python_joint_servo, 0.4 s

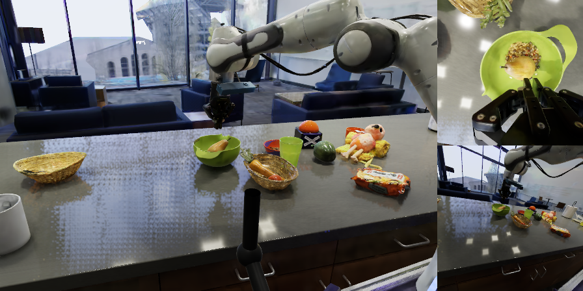R joints 24 38 -3 -69 2 113 10, 709 287 163, 9 3 -100, -19 98 2, 12. Camera -257 660 475, 87 -34 -35, -36 -93 0
arm.servo_j([0.425, 0.661, -0.059, -1.205, 0.039, 1.974, 0.168])
arm.gripper.move(0.012)

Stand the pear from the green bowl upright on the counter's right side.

arm.servo_j([0.406, 0.719, -0.029, -1.135, 0.011, 1.938, -0.162])
arm.gripper.move(0.069)
